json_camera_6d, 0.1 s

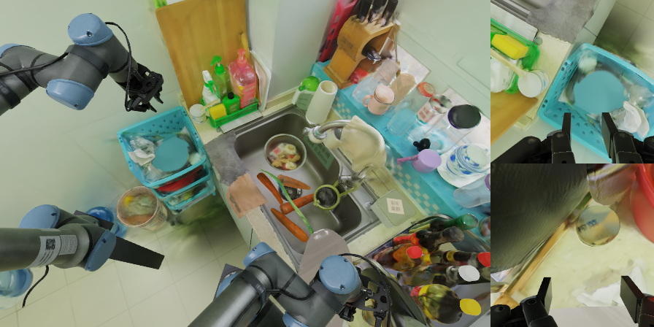R 328 404 749, 43 56 71, -38 83 -41, 65. L -292 -192 813, 13 29 95, -53 83 -18, 30. Camera 945, 0 -45 -89
{"right": {"position": [0.328, 0.404, 0.749], "rotation": [0.816, 0.092, -0.570, -0.383, 0.826, -0.415], "gripper": 0.065}, "left": {"position": [-0.292, -0.192, 0.813], "rotation": [0.837, 0.481, -0.261, -0.531, 0.828, -0.179], "gripper": 0.030}}

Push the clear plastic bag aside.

{"right": {"position": [0.323, 0.401, 0.751], "rotation": [0.813, 0.101, -0.574, -0.394, 0.821, -0.413], "gripper": 0.064}, "left": {"position": [-0.292, -0.192, 0.813], "rotation": [0.838, 0.479, -0.261, -0.530, 0.829, -0.179], "gripper": 0.031}}
